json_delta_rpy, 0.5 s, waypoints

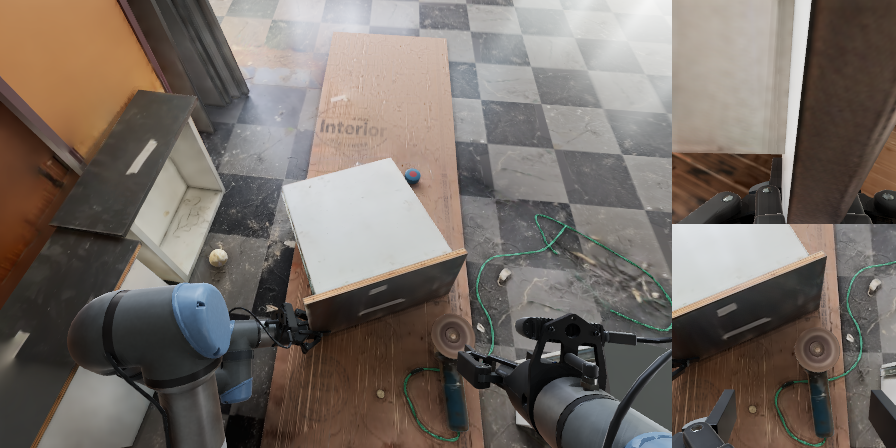R 365 -308 543, 47 1 -88, 1 -100 -1, 88. L 481 -13 51, 27 -83 -49, -89 -41 20, 25. Camera 256 -72 1091, 49 5 -87, 11 -99 0

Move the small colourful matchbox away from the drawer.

{"left": {"position": {"x": 7.9, "y": 1.9, "z": 47.0}, "rotation": {"roll": -6.4, "pitch": 6.2, "yaw": 0.4}, "grip": 0.00}}
